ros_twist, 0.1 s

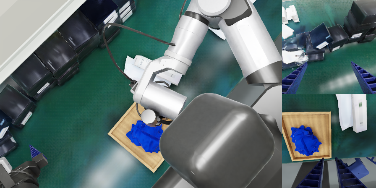R 201 -90 156, 1 -8 -100, 6 -99 8, 29. L 430 321 215, 76 -21 -62, -26 -97 1, 103. Camera 142 83 1311, 13 -14 -98, -73 -68 0

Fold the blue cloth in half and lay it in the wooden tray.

right_twist: {linear: {x: -0.002, y: -0.011, z: 0.022}, angular: {x: 0.09, y: -0.02, z: -0.03}}
right_gripper: {position: 0.030}
left_twist: {linear: {x: 0.000, y: 0.000, z: 0.000}, angular: {x: 0.00, y: 0.00, z: 0.00}}
left_gripper: {position: 0.103}
